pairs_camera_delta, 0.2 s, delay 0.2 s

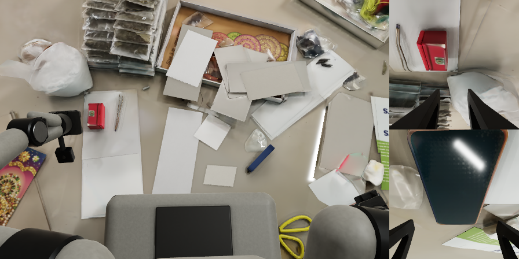R 574 266 945, 34 13 93, -40 -88 27, 88. L -372 -27 888, -9 -13 99, -99 7 -8, 30. Camera 999, 6 -32 -95

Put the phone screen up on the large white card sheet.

R: position x=+0 y=+0 z=+0 grip=+1 | L: position x=-58 y=+19 z=-55 rotation rx=+0.3 ry=-4.2 rz=-10.1 grip=+1
